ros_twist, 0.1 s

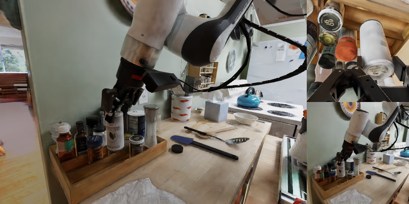R 464 476 198, 41 11 -91, -25 97 0, 51. Camera 126 686 331, 66 -72 -22, -73 -68 4

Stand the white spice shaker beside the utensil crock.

twist: {linear: {x: 0.000, y: 0.000, z: 0.000}, angular: {x: 0.00, y: 0.00, z: 0.00}}
gripper: {position: 0.012}
